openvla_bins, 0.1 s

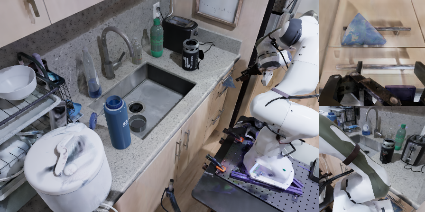R 528 -194 1606, -55 25 80, -58 57 -58, 88. Camera 1095, 0 -70 -71

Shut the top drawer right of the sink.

done
